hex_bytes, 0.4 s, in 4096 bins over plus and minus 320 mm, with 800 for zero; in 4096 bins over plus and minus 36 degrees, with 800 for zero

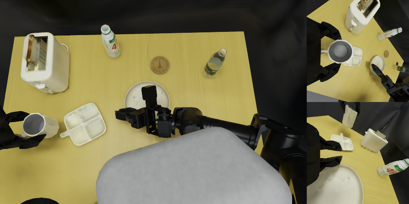R -147 805 169, -73 61 30, 67 60 44, 19. L -422 717 97, 39 87 31, 63 0 -78, 80. Camera 891, 0 97 25, 100 0 0

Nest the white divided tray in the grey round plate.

6D375B89E7E97AB8C4C9E80080080080080080093C
